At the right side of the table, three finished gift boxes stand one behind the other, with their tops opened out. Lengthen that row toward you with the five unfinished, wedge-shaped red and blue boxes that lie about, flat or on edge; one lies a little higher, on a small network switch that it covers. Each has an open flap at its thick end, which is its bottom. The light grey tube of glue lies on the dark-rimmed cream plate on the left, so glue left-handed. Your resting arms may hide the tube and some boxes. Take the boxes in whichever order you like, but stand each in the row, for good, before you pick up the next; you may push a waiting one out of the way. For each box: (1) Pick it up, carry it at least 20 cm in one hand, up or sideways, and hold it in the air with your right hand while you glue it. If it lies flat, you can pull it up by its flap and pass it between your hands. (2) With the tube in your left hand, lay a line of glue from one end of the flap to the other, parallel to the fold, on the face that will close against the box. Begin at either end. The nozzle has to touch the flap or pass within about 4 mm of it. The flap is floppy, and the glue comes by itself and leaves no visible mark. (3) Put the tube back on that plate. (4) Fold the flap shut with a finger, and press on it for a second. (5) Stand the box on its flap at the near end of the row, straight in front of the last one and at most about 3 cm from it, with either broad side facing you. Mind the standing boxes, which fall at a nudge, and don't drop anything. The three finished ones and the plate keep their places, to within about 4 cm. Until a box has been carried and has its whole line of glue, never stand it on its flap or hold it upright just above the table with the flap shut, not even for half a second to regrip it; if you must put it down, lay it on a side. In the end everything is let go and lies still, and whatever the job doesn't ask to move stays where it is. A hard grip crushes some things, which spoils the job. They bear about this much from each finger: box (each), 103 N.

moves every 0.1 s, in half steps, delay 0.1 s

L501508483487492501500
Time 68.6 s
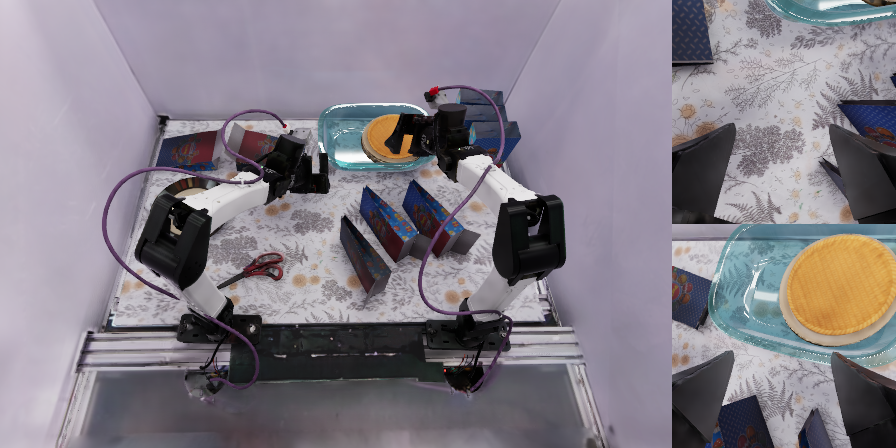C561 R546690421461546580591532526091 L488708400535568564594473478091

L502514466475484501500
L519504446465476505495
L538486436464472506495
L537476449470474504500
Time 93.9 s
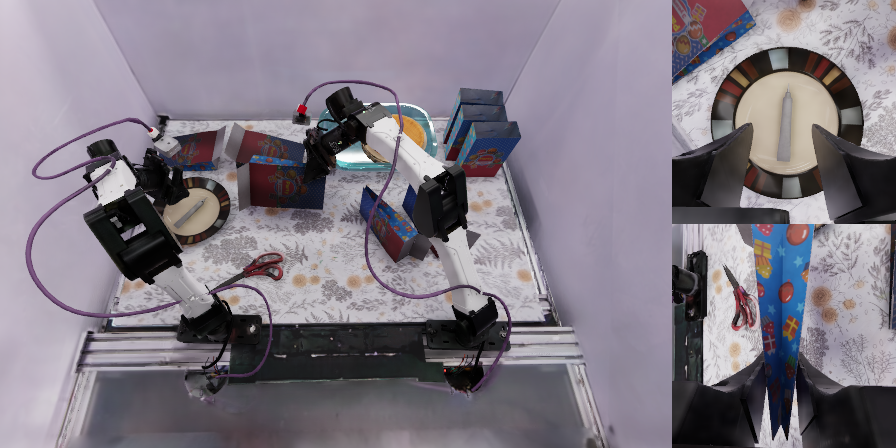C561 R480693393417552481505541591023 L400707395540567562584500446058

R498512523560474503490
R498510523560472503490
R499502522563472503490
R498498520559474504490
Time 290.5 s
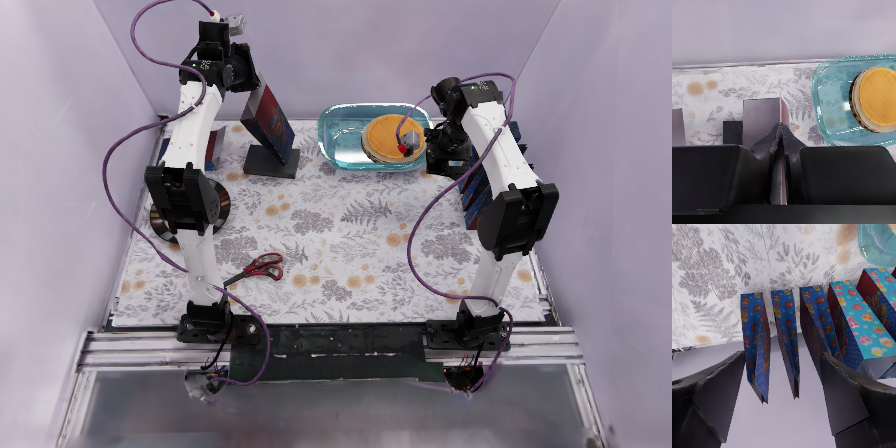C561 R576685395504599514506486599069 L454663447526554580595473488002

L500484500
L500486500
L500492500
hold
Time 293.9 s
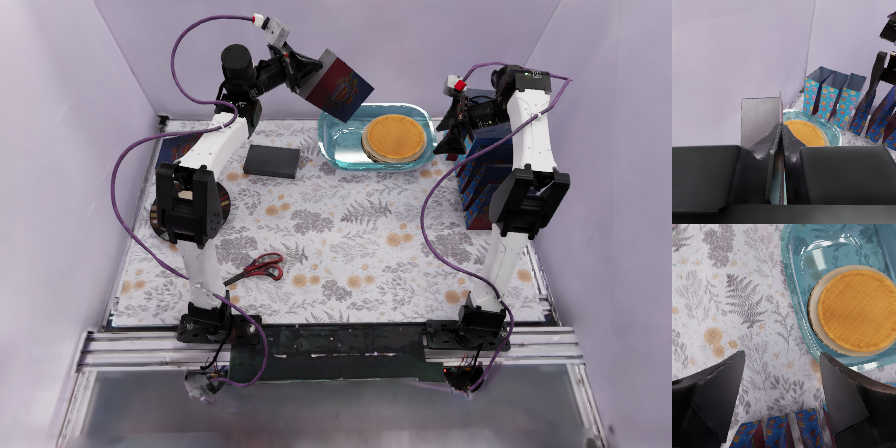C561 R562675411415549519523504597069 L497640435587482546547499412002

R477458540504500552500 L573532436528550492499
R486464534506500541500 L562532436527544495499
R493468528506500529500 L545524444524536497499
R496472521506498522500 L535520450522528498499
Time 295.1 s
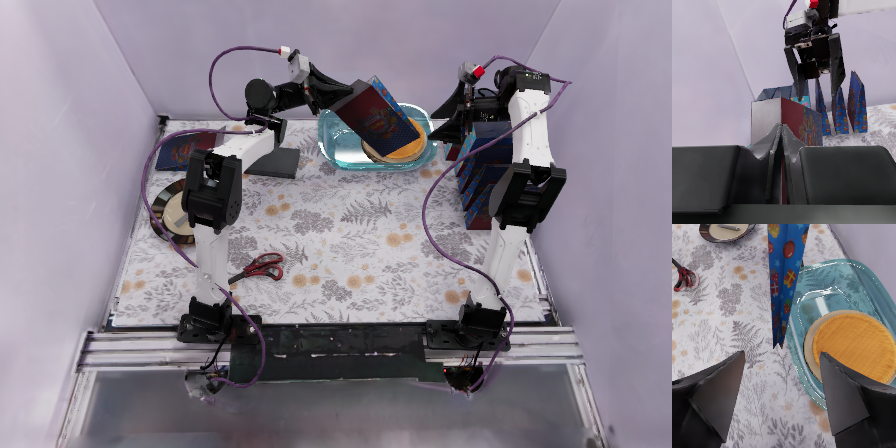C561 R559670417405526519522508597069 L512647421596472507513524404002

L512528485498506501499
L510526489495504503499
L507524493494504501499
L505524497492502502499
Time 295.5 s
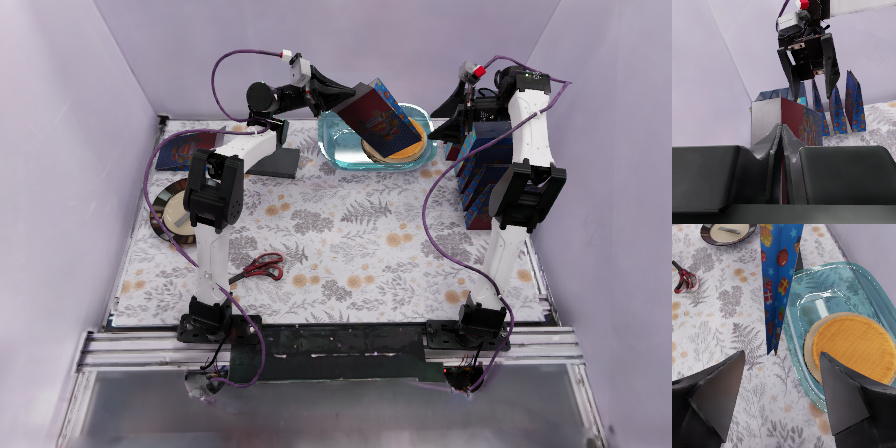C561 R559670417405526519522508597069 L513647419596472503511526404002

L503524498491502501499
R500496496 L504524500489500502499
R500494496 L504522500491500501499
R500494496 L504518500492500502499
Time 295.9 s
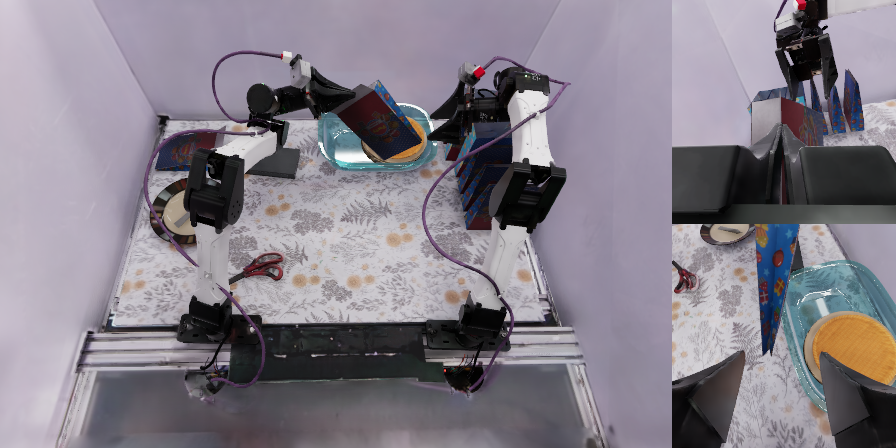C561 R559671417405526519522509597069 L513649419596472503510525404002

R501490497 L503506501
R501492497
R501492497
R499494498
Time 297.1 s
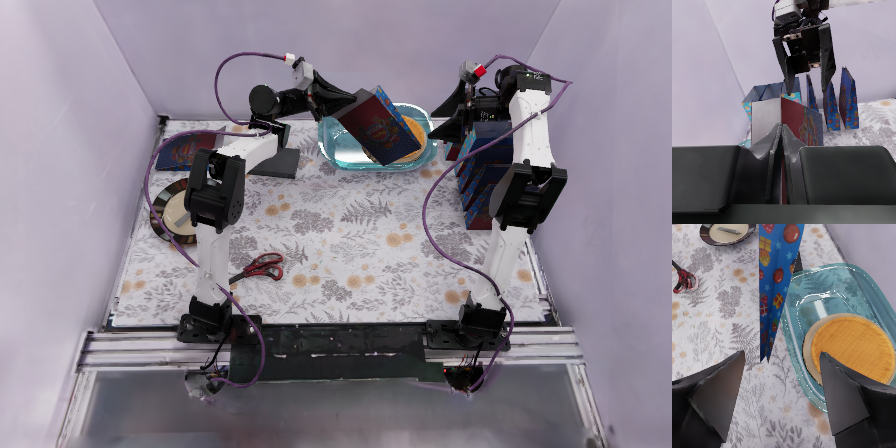C561 R559669417405526520522507597069 L514651419596473504510522403002

R500506500 L497494499
R500506500 L499494498
R500506500 L499494498
R500506500 L499494498
R500506500 L499494498
R500506500 L499494498
R490512499493508500500 L499494498
R477518498486516499500 L499494498
R452518502486520499500 L499494498
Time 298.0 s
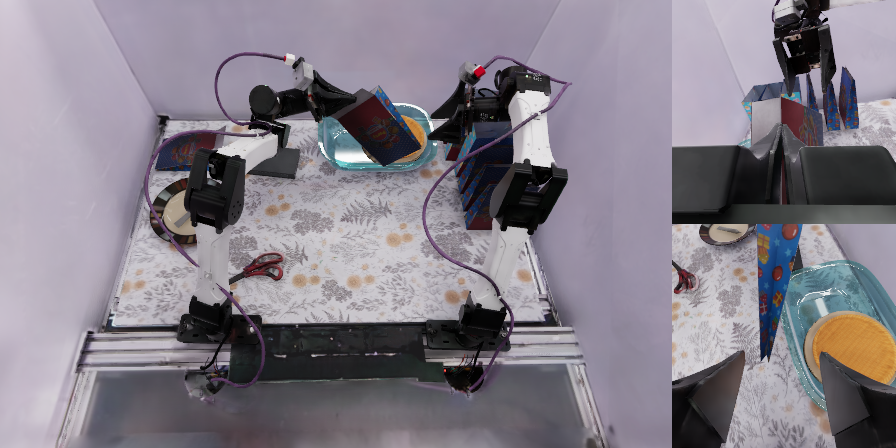C561 R559674415406527521525515596069 L514651419596474504510521403002

R434496515497518499500 L499494498
R440484528507512500500 L499494498
R447490535507508500500 L499494498
R461504536507508500500 L499494498
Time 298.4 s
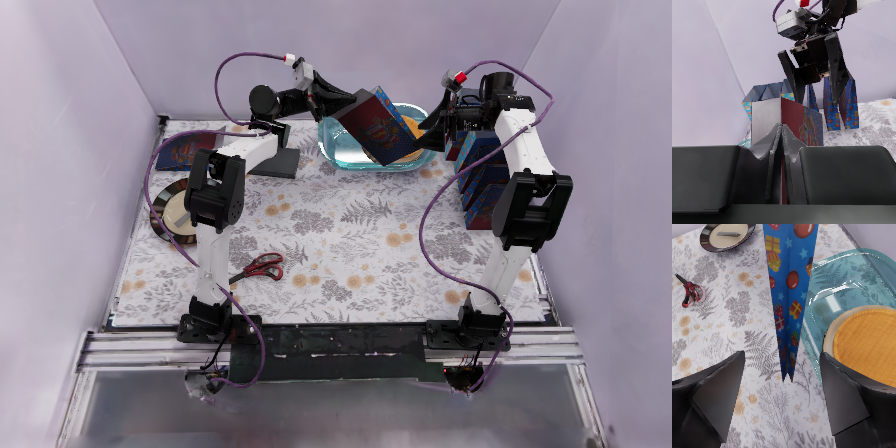C561 R550674413407529524530519594069 L514651419596474504510522403002

R463514528504506500500 L499494498
R466512521 L499494498
R470498516507500500500 L499494498
R475492513509500499500 L500496500
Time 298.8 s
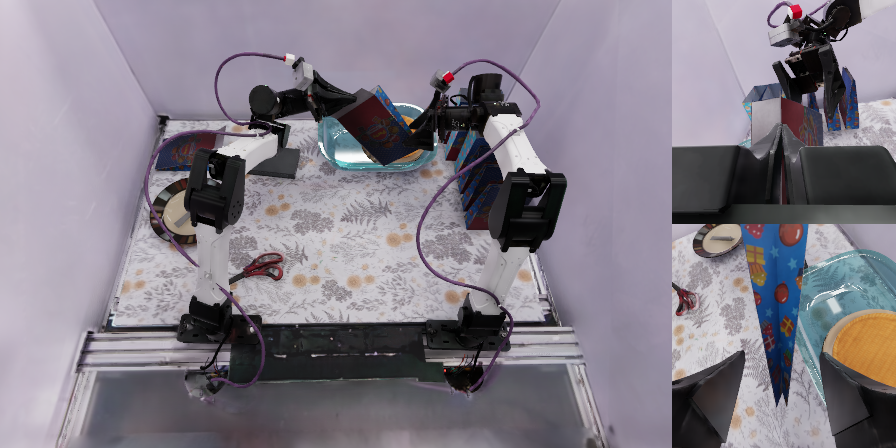C561 R545677416408529526532520592069 L514651419596473504510522403002

R480496510507500500500
R479500508
R476504507
R475504506
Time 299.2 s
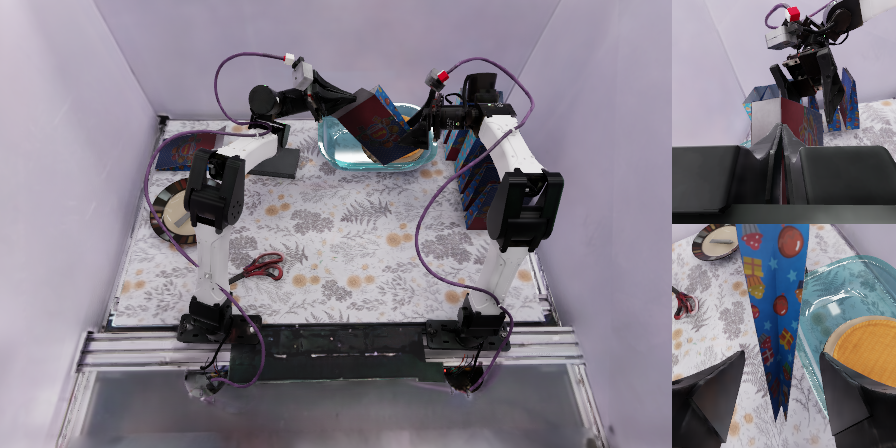C561 R542677417408528526532520593069 L514650419596473504510522403002

R480500505506498499500
R487498506506498499500
R493494507506500499500
R495494508506500499500
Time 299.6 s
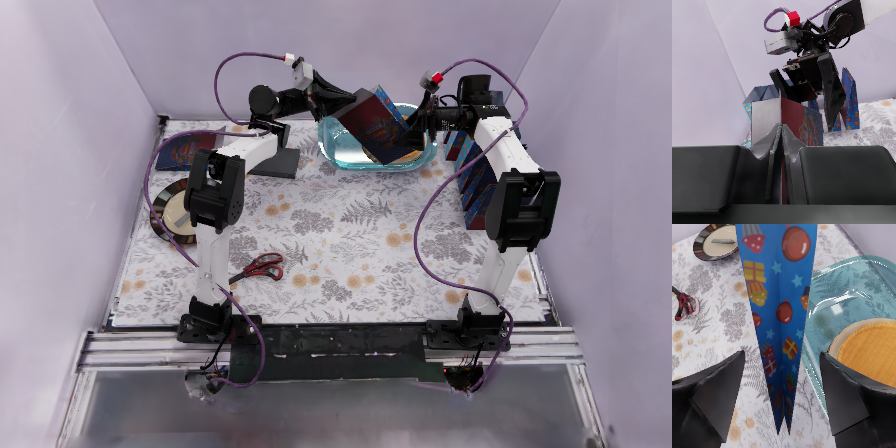C561 R540678417408529525532521593069 L514650419596473504510522403002

R495494508506500499500
R494492506507500500460
R494492506507500500460
R496494505506500499460
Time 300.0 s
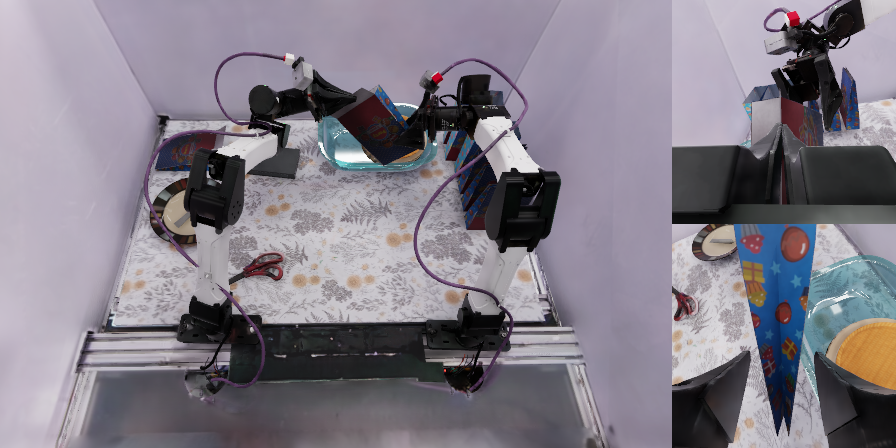C561 R540678417408529526532520593032 L514650419596473504510522403002

R498496504504500500468
R498496501502500499471
R498496501502500499472
R498498501502500499472
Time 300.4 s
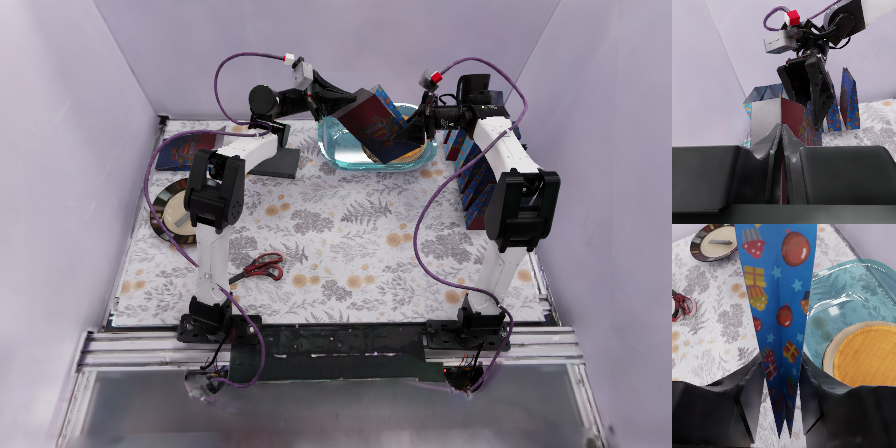C561 R540677417408528526532519593029 L514650419596473504510522403002

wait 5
L500500500500500500530
L500500500499500498530
L500500500499500498526
R504496500
R507496500 L500504500
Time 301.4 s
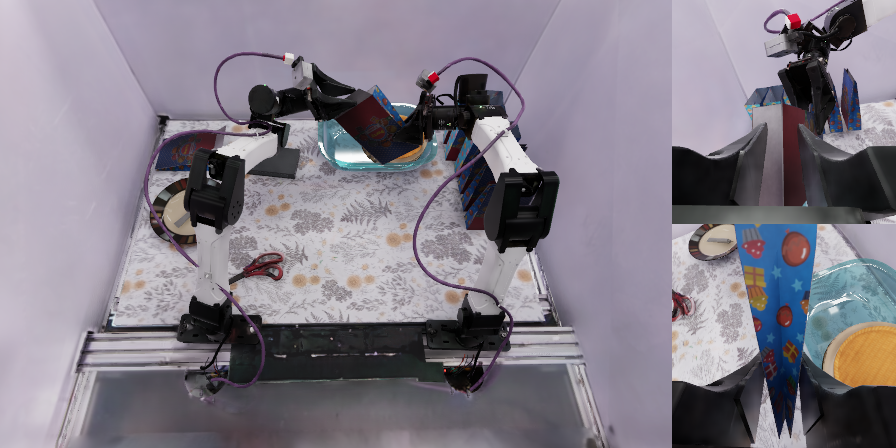C561 R539678417408529526532518593029 L514649419596472504511523403031

R507496500 L502506499
R504496500 L500506500
R503494498 L481500493498504501500
R502496499 L460494485497506502500
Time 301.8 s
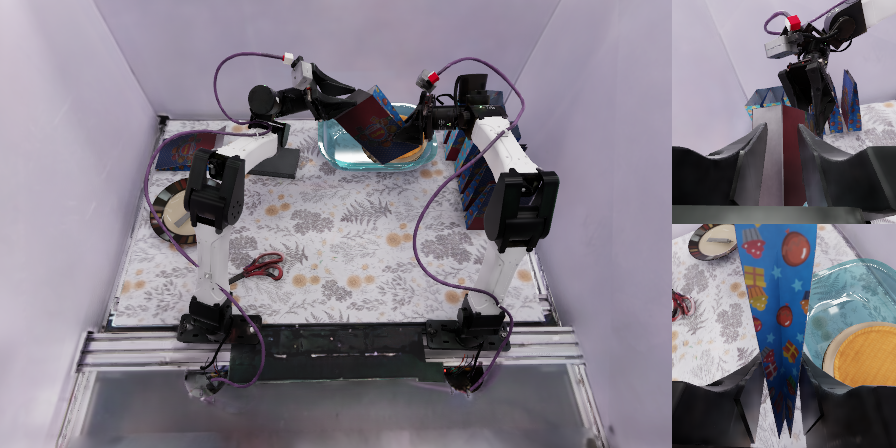C561 R539678417408529526532518593029 L514649419596472504510523403031

R502496499 L435500486497502507500
R502496499 L411510494496498512500
R502496499 L410516495495496515500
R492500491501496497490 L414526487493494519507
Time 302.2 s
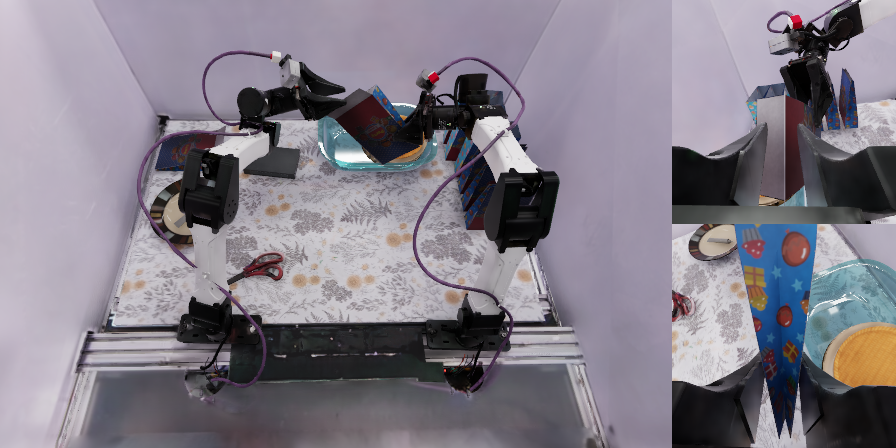C561 R539677417408529526532518593029 L503649420596473507513521403031

R485506483502492492490 L422540480489492521507
R475510475501490486490 L421556476485490526506
R477512479499492487490 L437550482488492522500
R462516472498490482490 L435558486488490522500
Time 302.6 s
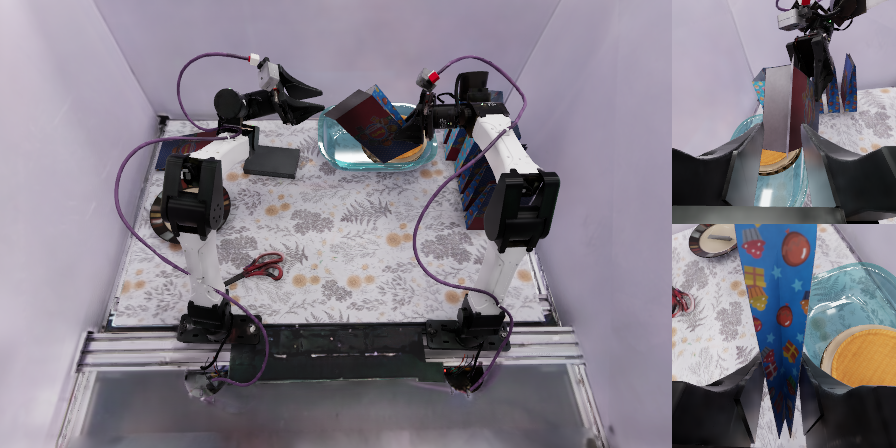C561 R538676417408530524530515594029 L493652418597480513517518403038

R450520468501486478490 L436570483485490521500
R442520463505484474490 L426584480480486524500
R451520469504486476490 L437570482482490520500
R453534473503486475490 L439566477484490519507
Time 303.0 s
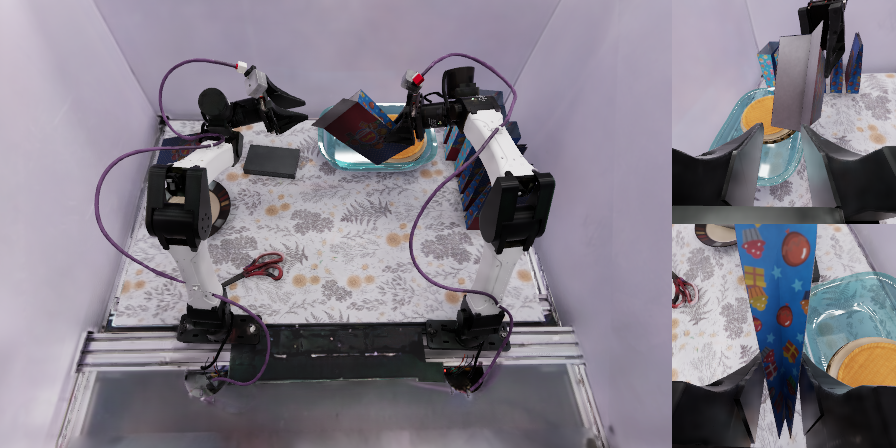C561 R529674412409537517521508597029 L482659417597490524525512404038

R456544475503488475490 L438572472484490519507
R451550478504486472490 L429588464479488520505
R455552481500488474490 L438576468483490518500
R455556483500486474490 L440574467483490518500
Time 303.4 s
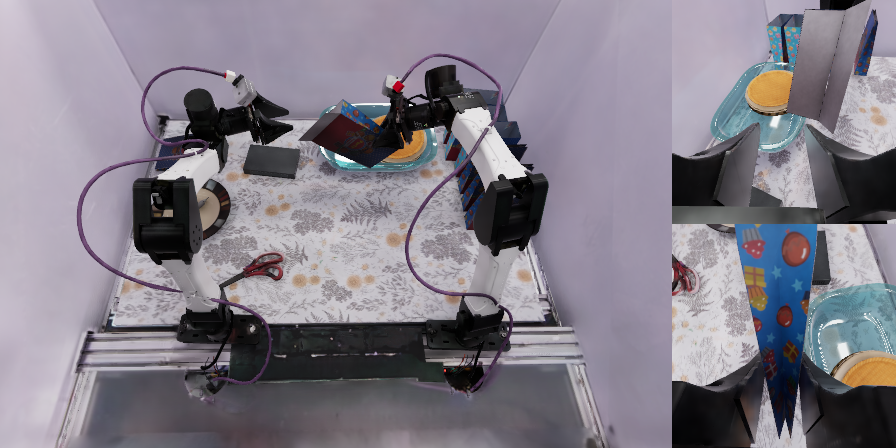C561 R522674408411543512514500599029 L472666415594499533533508406045

R455568488501486471490 L440576464483490518500
R449582487500486469490 L431584460480486517500
R457582487497488472490 L440574464482488513500
R456580485498488471490 L439574462482488516506
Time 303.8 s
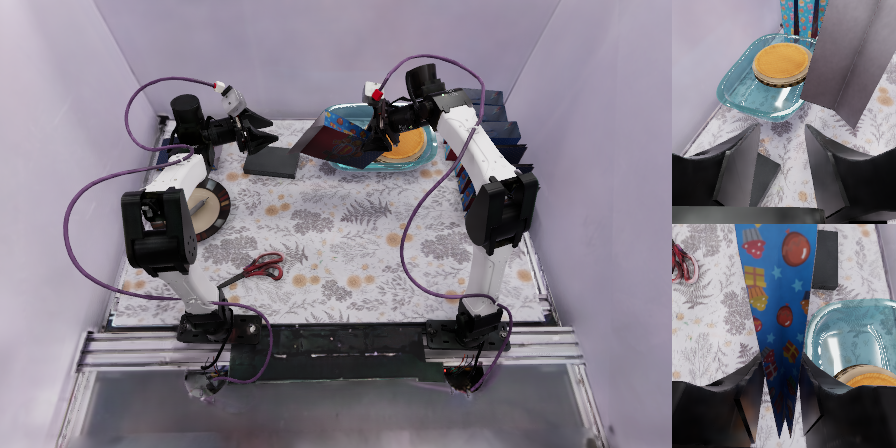C561 R514677405414551508505493600029 L463673413590508542542506409045

R457576487501486471490 L441574461482488516506
R451578485502484468490 L431578456480484517505
R457576484499486472490 L443566460482488513500
R455580481500486469490 L443568457481490514500
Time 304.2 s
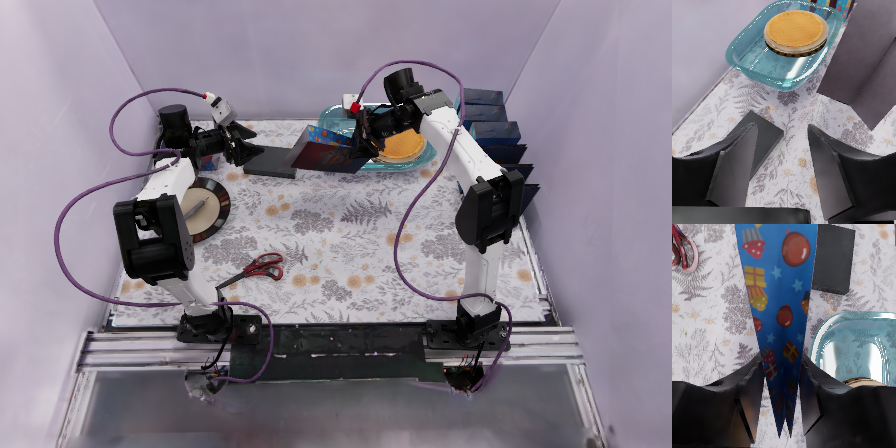C561 R508681403418557504497489599029 L454680411585518550550504413050

R458582477500486469490 L443568457482490516500
R450582477503484467490 L432570455480488517500
R459574479501488471490 L447552460485490514500
R456576475501486471490 L446548458485492514505
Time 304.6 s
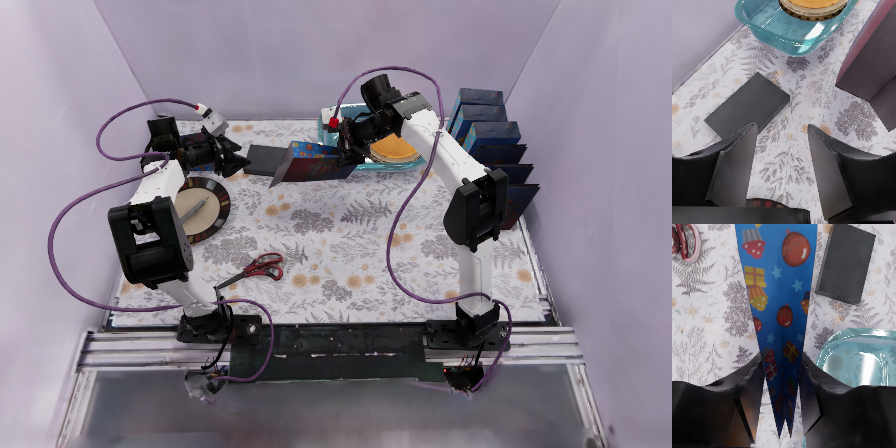C561 R498686399424565499486484598029 L442690407576531556559501419051

R457574472501486471490 L444548459486492516505
R450572468504484472490 L432552458484490517500
R459570471500488474490 L447538464488494512500
R470564474498490478490 L448538466488496512500
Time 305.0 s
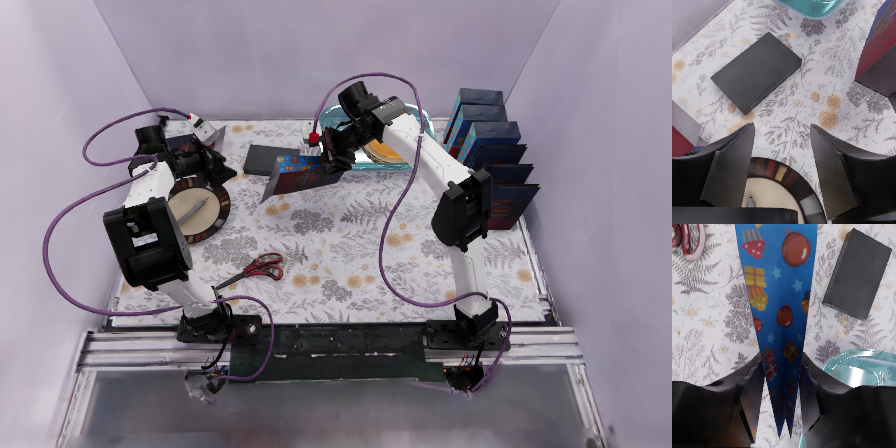C561 R490689394429570496476481595029 L432697403568542560566501425055

R482558483499494479490 L446540470487496513500
R485554483499494479490 L432544469485492514500
R490552487498496482490 L445538475487494510500
R492550491497498483490 L448546473485496507500
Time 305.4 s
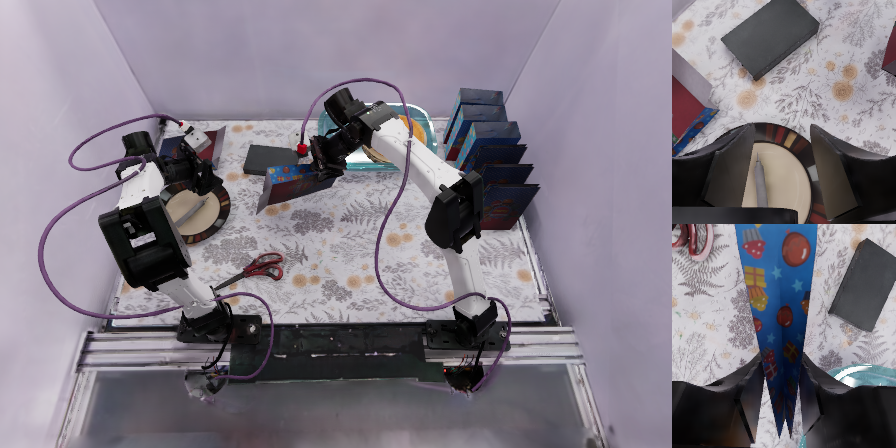C561 R488690392431573495472480594029 L422701400559552562571504429055

R496550490493498485490 L447548474485496507500
R501550497493500485490 L434552473484494508500
R501550497493500485490 L449542478487496506500
R502550496493500485490 L457538480489496505500
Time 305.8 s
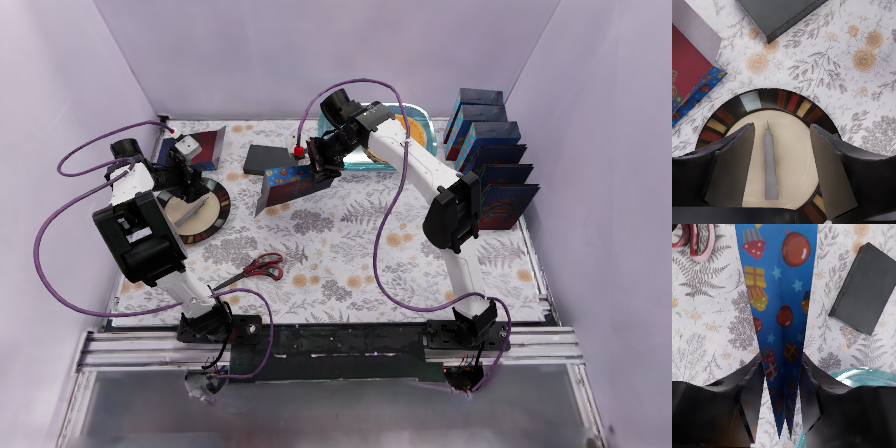C561 R487691392432573495471480594029 L411708397551561561575503434055

R502546496493500488490 L465534482491498501500
R501530494495500491490 L466534483491498501500
R500510496 L466534483492498498500
R501498497 L475530487493500497500
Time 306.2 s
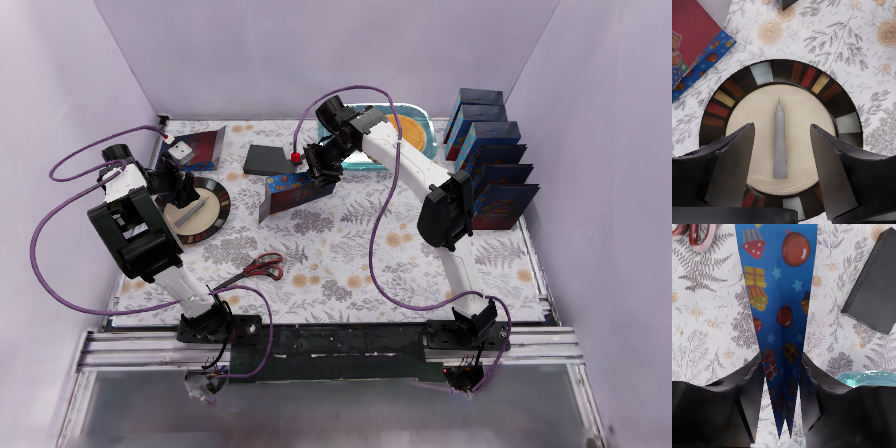C561 R487697391437577492470485594029 L405712396546566560577505437055

R500496500 L486520490497502495500
R500494500 L494518490498502492500
R500494500 L499518491498502492500
R500494500 L499520491498502492500
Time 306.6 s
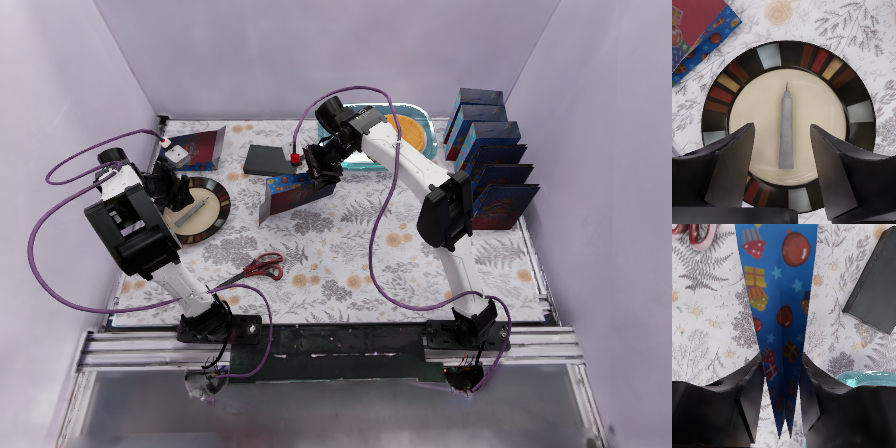C561 R487697391437577492470485594029 L402714395543568560578505438055

R500496500 L499524491496502490500
R500496500 L500526488496502490500
R500496500 L502526487496502490500
R500496500 L505520490498504489500
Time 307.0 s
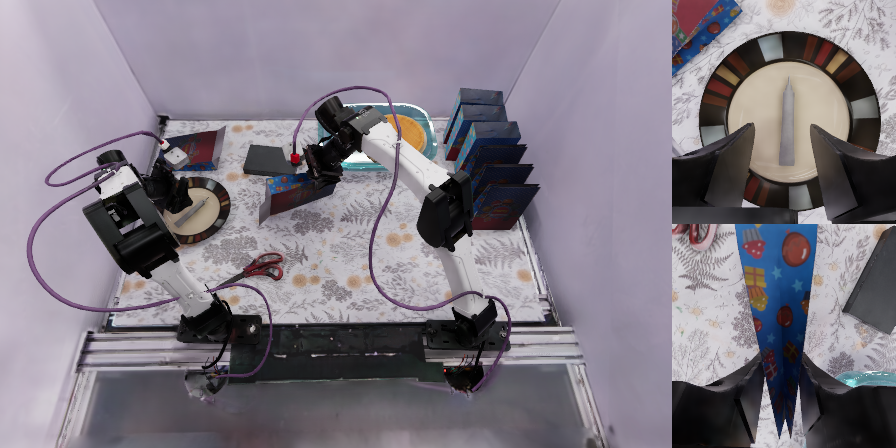C561 R487697391437577492470485594029 L400717394542569559579504439055

R500496500 L509516492501504490500
R500496500 L512514493500506488500
R500496500 L512512493501504490500
R500496500 L512512493501504490500
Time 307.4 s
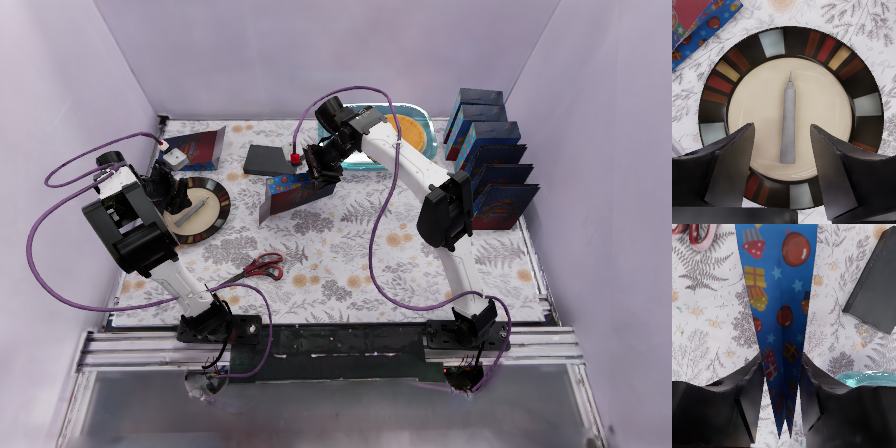C561 R487697391437577492470485594029 L399717394542569558579504439055

R500496500 L512512493500504488500
L513512494500504488500
L516510495500504488500
L515502498502504492500
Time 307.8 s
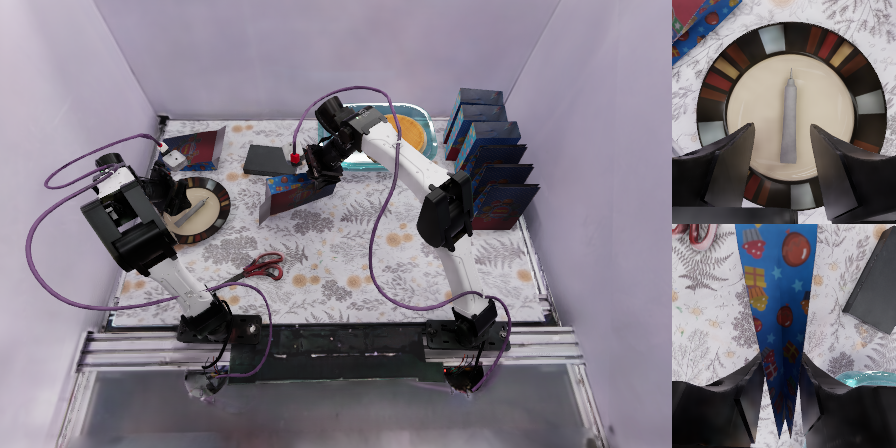C561 R487697391437577492470485594029 L399719394543569558579502438055

L513496499503504493500
L510498496
L507500496
L504502495
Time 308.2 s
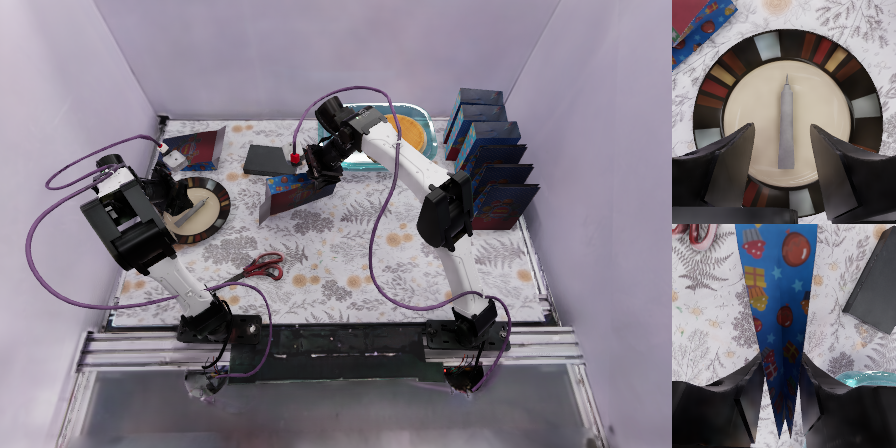C561 R487697391437577492470485594029 L400718394546567558578501437055

L502502496
hold
hold
hold
